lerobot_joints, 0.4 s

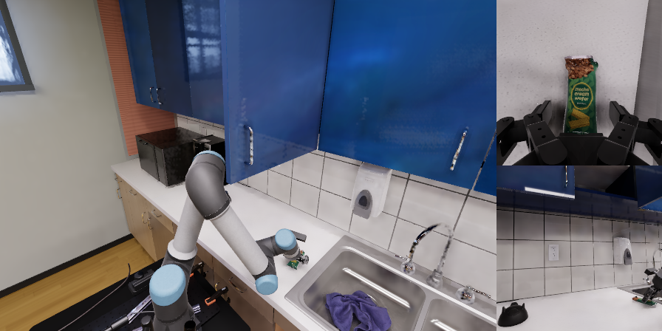R joints -223 -70 131 -170 -60 -54, 542 -159 32, 55 16 -82, 27 -96 0, 70. Camera -235 -624 872, 65 65 -38, 71 -71 0
{"j1.pos": -223.3, "j2.pos": -70.3, "j3.pos": 130.7, "j4.pos": -170.1, "j5.pos": -60.5, "j6.pos": -53.6, "grip.pos": 83}

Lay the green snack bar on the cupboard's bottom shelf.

{"j1.pos": -223.0, "j2.pos": -69.2, "j3.pos": 130.4, "j4.pos": -171.4, "j5.pos": -60.6, "j6.pos": -53.3, "grip.pos": 83}
